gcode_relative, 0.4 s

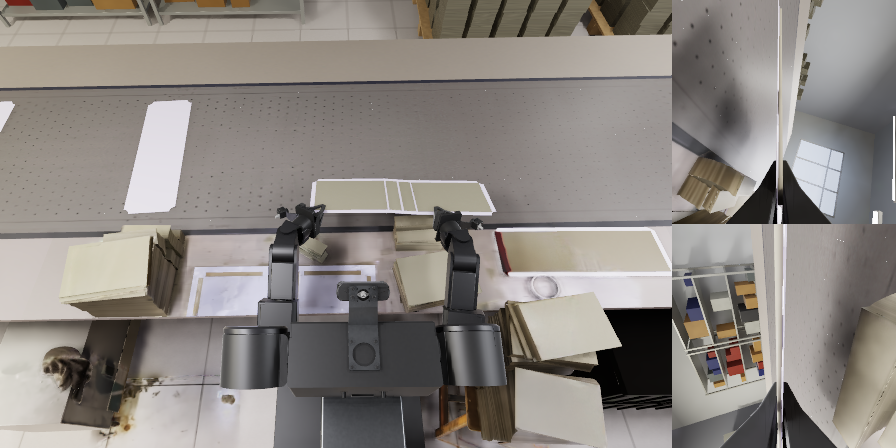R 511 -268 188, 92 19 -33, -34 1 -94, 2. L 520 93 189, 78 -56 -27, 33 1 94, 2. Camera -159 43 1249, 50 0 -86, 0 -100 -1

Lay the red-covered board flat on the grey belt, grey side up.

T1 G91 G1 X29.9 Y-35.4 Z-2.7 A-0.6 B1.8 C-2.4 S0.0
T2 G91 G1 X30.3 Y-36.3 Z-1.5 A-0.2 B1.9 C-0.9 S0.0
